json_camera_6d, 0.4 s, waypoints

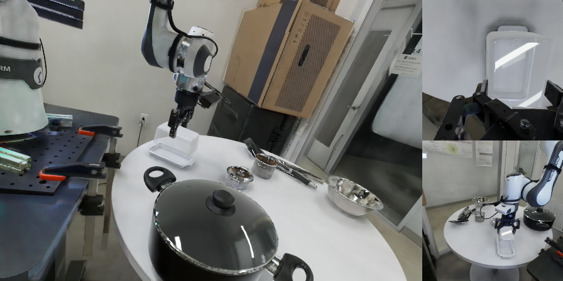R -119 -23 775, -28 88 39, -31 30 -90, 79. Camera 397, 28 -89 -36
{"arm": {"position": [-0.119, -0.023, 0.775], "rotation": [0.910, 0.370, -0.185, -0.307, 0.304, -0.902], "gripper": 0.079}}

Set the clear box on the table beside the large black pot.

{"arm": {"position": [-0.123, -0.028, 0.762], "rotation": [0.917, 0.358, -0.177, -0.287, 0.282, -0.915], "gripper": 0.040}}
